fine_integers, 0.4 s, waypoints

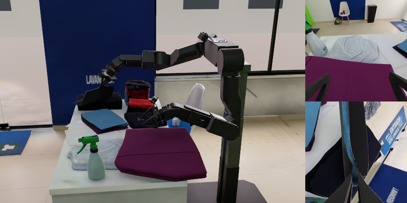R 680 -408 189, 55 -20 -81, 61 -57 55, 9. L 446 229 176, 94 -1 -34, -1 -100 0, 99. Camera 552 1788 853, -9 -94 -34, -100 10 0
68019,-40772,18885,23784,11349,5984,875,44573,22855,17605,25686,-117,17991,9909

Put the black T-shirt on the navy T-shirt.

67508,-38919,14388,25243,5918,5313,0,44480,22764,17404,25701,-120,17981,9909
